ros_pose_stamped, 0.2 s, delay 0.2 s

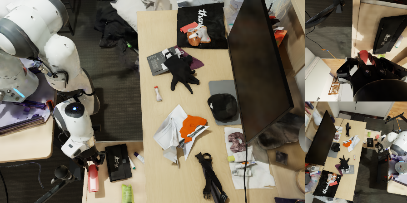R 301 -400 3, 1 -41 -91, 100 2 0, 37. Camera 524 -660 1140, 6 44 -90, 99 -10 1
pose: {position: {x: 0.3012, y: -0.4003, z: 0.0028}, orientation: {x: 0.686, y: 0.697, z: -0.147, w: 0.149}}
gripper: {position: 0.0367}

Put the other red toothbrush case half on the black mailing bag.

pose: {position: {x: 0.3680, y: -0.2857, z: 0.0937}, orientation: {x: 0.590, y: 0.777, z: -0.135, w: 0.172}}
gripper: {position: 0.0004}
